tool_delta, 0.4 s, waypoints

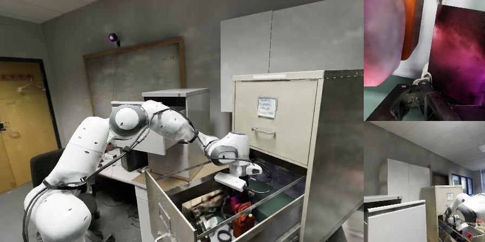R 240 572 686, 5 100 -7, -61 9 79, 51. Camera 764, -1 23 97, 100 5 0

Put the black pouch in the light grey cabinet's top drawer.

R500500500500500500459
